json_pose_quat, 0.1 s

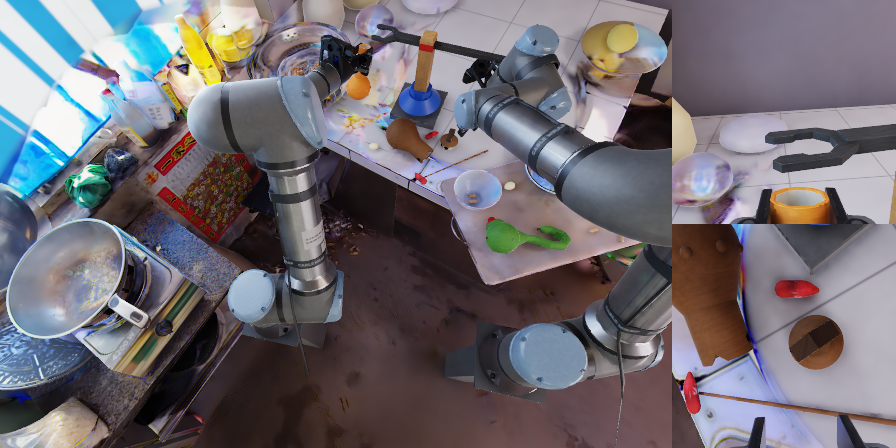R 599 -143 143, 3 24 -97, 66 -74 -16, 47. L 746 184 271, 89 -40 -21, -41 -91 -3, 35. Camera -108 3 973, 38 19 -91, 21 -97 -11
{"right": {"position": [0.599, -0.143, 0.143], "rotation": [0.108, -0.930, -0.346, -0.056], "gripper": 0.047}, "left": {"position": [0.746, 0.184, 0.271], "rotation": [0.123, 0.758, -0.173, 0.617], "gripper": 0.035}}

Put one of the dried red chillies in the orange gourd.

{"right": {"position": [0.521, -0.080, 0.078], "rotation": [0.046, -0.916, -0.395, -0.058], "gripper": 0.046}, "left": {"position": [0.746, 0.184, 0.272], "rotation": [0.123, 0.757, -0.173, 0.618], "gripper": 0.000}}
